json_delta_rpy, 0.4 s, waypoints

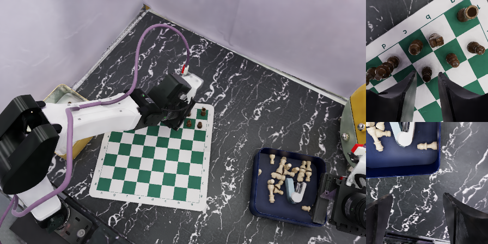R 355 -253 157, 31 10 -95, 31 -95 0, 69. L 412 194 41, 56 -5 -82, -9 -100 0, 29. Camera 143 -8 768, 33 22 -92, 54 -84 -1

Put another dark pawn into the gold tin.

{"right": {"position": {"x": -0.2, "y": 0.1, "z": -0.1}, "rotation": {"roll": 0.0, "pitch": 0.1, "yaw": 0.0}}, "left": {"position": {"x": -4.0, "y": 1.1, "z": -6.6}, "rotation": {"roll": 0.2, "pitch": 0.8, "yaw": -0.4}}}
